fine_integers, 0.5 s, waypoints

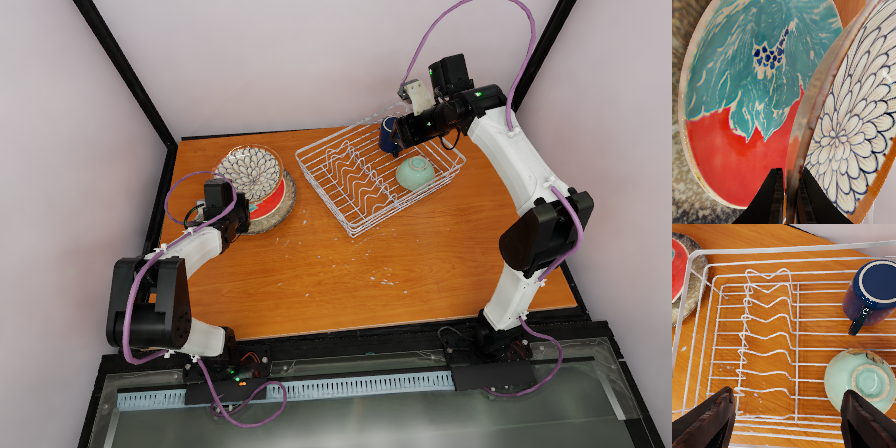R 443 -145 280, 52 39 -76, 49 -87 -11, 56. L 392 277 104, 76 -4 -65, 65 -6 76, 5. Camera -161 36 883, 52 -1 -86, -6 -100 -3
44335,-14487,28035,-26423,-6338,-9191,5603,39162,27687,10440,17686,16378,7756,490

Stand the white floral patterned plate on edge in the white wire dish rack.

40774,-8994,35465,-22572,-10931,-10504,5514,39250,25184,18198,16630,12400,11144,0
